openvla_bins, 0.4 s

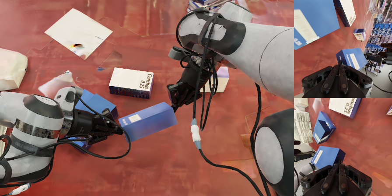R 82 35 918, -44 75 50, 83 12 55, 0. L -85 100 892, 74 22 64, 55 -75 -37, 0. Camera 953, 0 -58 -82

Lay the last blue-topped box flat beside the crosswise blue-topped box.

88 106 134 151 108 120 0 94 112 130 155 113 115 0
